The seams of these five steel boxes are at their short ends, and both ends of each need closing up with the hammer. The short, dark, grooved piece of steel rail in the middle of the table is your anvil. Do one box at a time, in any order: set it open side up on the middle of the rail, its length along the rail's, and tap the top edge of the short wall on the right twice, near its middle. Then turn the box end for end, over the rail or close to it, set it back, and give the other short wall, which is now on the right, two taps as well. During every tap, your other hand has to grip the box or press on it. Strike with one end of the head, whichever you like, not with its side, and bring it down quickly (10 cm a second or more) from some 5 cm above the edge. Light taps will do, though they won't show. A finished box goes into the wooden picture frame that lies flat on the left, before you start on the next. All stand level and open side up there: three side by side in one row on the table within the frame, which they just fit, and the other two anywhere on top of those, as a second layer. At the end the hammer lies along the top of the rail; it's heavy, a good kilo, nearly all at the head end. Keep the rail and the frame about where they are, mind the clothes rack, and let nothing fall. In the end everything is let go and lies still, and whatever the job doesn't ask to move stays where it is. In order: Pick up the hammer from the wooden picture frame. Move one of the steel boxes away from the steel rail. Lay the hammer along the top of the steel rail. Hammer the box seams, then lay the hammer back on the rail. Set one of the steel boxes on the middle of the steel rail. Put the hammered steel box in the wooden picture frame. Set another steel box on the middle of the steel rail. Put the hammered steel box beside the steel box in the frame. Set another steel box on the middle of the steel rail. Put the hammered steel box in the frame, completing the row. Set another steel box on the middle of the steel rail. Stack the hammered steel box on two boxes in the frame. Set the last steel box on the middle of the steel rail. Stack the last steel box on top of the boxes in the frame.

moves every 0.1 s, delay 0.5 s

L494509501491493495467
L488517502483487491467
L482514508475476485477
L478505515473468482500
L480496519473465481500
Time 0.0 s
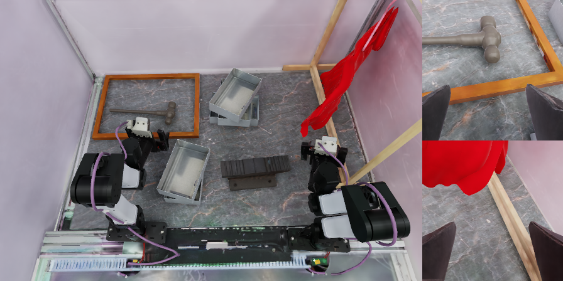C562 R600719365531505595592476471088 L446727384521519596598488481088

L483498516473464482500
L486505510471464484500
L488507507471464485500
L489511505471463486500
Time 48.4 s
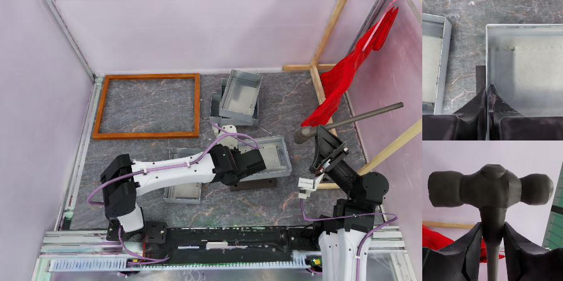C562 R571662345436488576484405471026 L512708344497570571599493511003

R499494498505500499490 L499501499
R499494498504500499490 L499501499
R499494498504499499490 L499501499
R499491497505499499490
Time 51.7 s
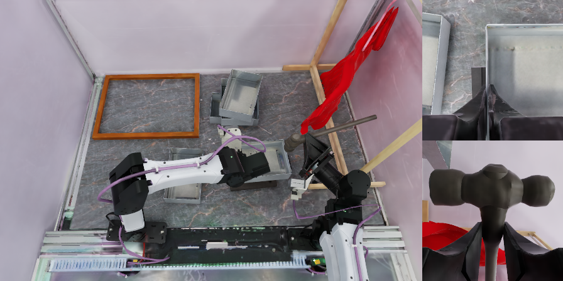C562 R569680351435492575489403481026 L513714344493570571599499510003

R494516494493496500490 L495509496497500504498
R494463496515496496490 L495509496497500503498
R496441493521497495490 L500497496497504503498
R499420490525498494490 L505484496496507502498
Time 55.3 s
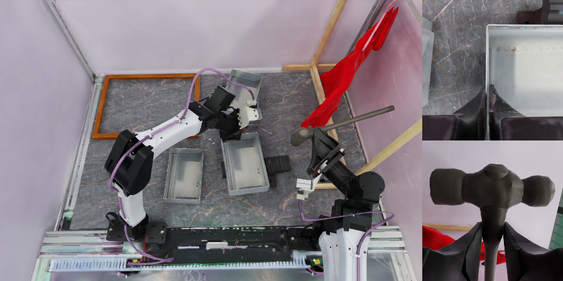C562 R570666346435489575486404474026 L525714368570571509514499401003

R499495498503499499490 L504501498499503499498
R499495498503499499490 L504501498499503499498
R498495497503499499490 L504501498499503499540
R498495498503499499490 L504501498499503499540
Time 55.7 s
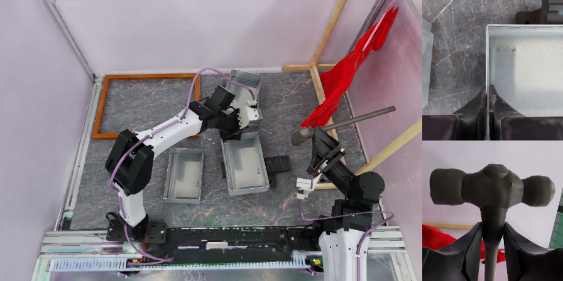C562 R570666346436489576486404474026 L525714368570571509514499401003

R499495498503499499490 L504500498499502499540
R499495499503499499490 L503494497500502498520
R499495498503499499490 L503489498501501497516
R498494497503499499490 L502489498501501497508
R497494497504499499490 L502490499
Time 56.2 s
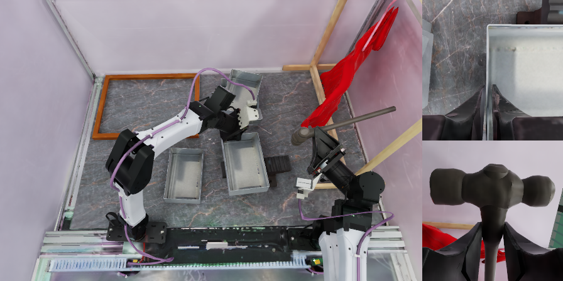C562 R570666346436489576486404474026 L525716368569572508513498401042

R498494498503499499490 L501491500
R498495499503499500490 L501491500
R498495498503499500490 L494481502499494502500
R498494498504499499490 L488471503497488505500
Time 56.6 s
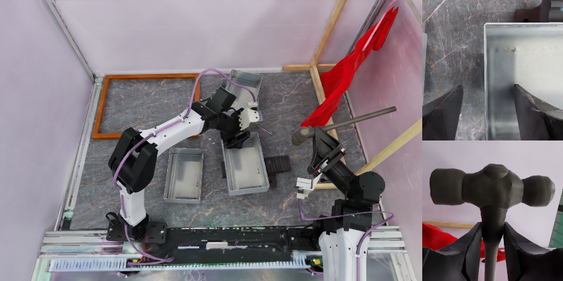C562 R571666347436489576486404474026 L526717368570571506511497401059

R499494498504500499490 L484458502496471506500
R499495499503500499490 L478455498494456506500
R499494498504500499490 L471472483490446507500
R500494499504500499490 L467487475488442508500
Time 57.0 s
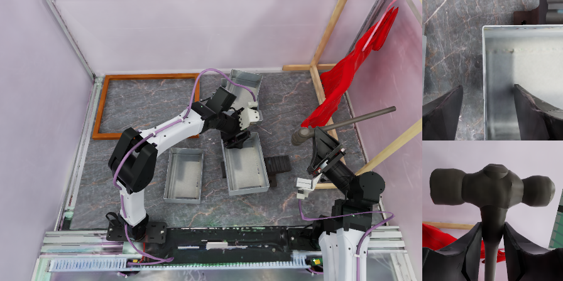C562 R570666346436489576486404474026 L526715368571571506511498401059

R500495499503500499490 L464504474488440507500
R500494499504500499490 L461518474487438508500
R500493498504500499490 L460525476489437507500
R500494498504500499490 L461523478492436505500
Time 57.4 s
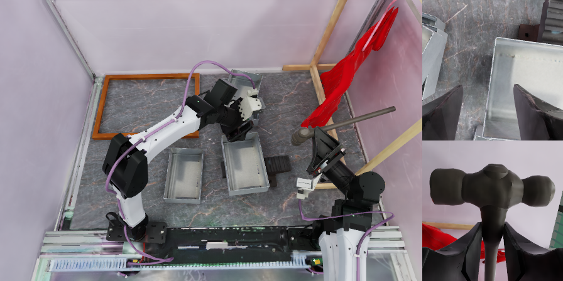C562 R570666346436489576486404474026 L525699367567571524536498407059

R499493498504500499490 L460521478496436502500
R499493498504500499490 L459518478499436500500
R499492498504500499490 L462519479502441500500
R500492498504500499490 L466521480504447500500
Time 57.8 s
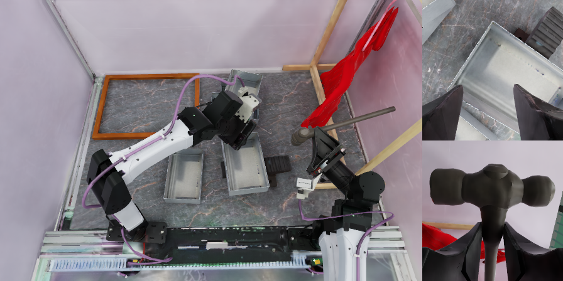C562 R570666347436489576486404475026 L520695355547575547578490439059

R500492498504500499490 L474533485503460506500
R500492498504500499490 L480545491502471511500
R499492498504500499490 L482553500501480516500
R499492498504500499490 L481555505500487520500
